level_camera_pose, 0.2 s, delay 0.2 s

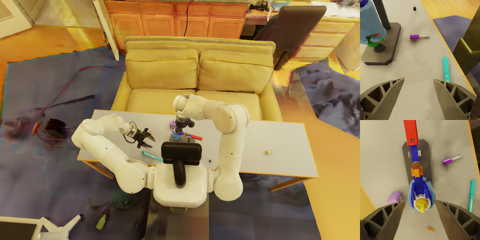R -2 1086 546, -6 100 4, -43 1 -90, 41. L -194 1202 478, 71 67 -22, -30 1 -95, 43. Camera 1500, 0 87 49, 100 0 0
R500771386494600504457501410041 L451800369571567478470501405043

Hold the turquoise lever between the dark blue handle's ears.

R512771384489599509418496443041 L442812357564572474462501408042
